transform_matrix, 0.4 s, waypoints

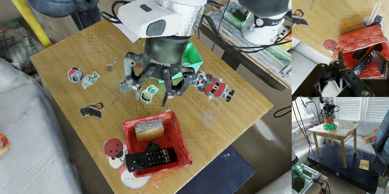R 757 89 139, 35 16 -92, -62 78 -10, 55. Camera 893 242 548, -28 -35 -89, -78 62 0
matrix: -0.700 -0.621 0.353 0.757 -0.607 0.777 0.165 0.089 -0.377 -0.099 -0.921 0.139; gripper: 0.055

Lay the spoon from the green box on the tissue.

matrix: -0.934 -0.034 0.355 0.678 -0.038 0.999 -0.004 0.029 -0.354 -0.017 -0.935 0.122; gripper: 0.037
